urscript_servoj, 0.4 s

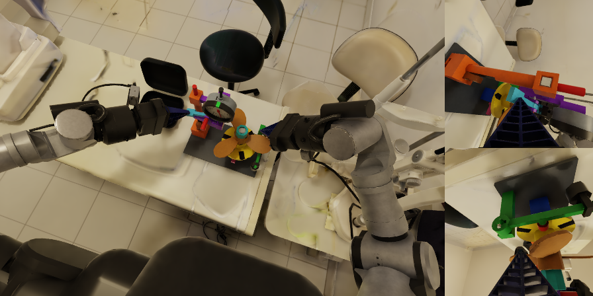R joints -55 -39 25 -90 -75 78 60, 468 -34 144, 19 55 -82, -95 32 0, 0. L joints -11 93 -26 -121 149 7 72, 432 197 201, 67 -61 -42, 31 -28 91, 0. Camera 163 0 786, 32 10 -94, 31 -95 0
servoj([-0.9546, -0.6790, 0.4392, -1.5782, -1.3032, 1.3534, 1.0439]) # right
rq_move(255) # right
servoj([-0.1890, 1.6227, -0.4486, -2.1143, 2.6009, 0.1235, 1.2617]) # left
rq_move(255) # left

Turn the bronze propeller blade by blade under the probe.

servoj([-0.8390, -0.7463, 0.4184, -1.7978, -1.2988, 1.3676, 1.1417]) # right
